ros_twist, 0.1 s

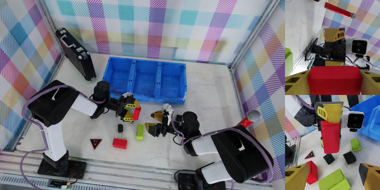R 223 -60 125, 30 94 -16, 87 -34 -37, 71. L 254 8 132, -22 -97 -6, 35 -14 93, 63. Camera -128 -44 833, 57 4 -82, 10 -99 2

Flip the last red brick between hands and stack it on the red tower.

right_twist: {linear: {x: 0.014, y: 0.018, z: 0.000}, angular: {x: 0.05, y: -0.02, z: 0.01}}
right_gripper: {position: 0.071}
left_twist: {linear: {x: 0.004, y: 0.000, z: 0.006}, angular: {x: 0.00, y: 0.00, z: 0.00}}
left_gripper: {position: 0.056}
